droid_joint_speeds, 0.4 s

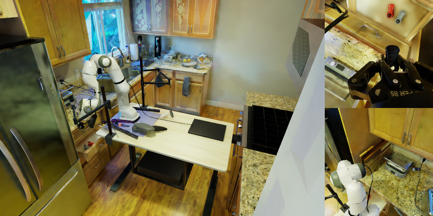R joints 50 17 19 -143 -73 131 109, 257 361 19, 61 -21 -77, -24 87 -43, 32. Camera -1023 1468 1090, 32 -80 -50, -93 -38 0

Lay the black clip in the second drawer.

[0.04, 0.41, -0.07, 0.23, -0.09, -0.04, 0.00, 1.00]
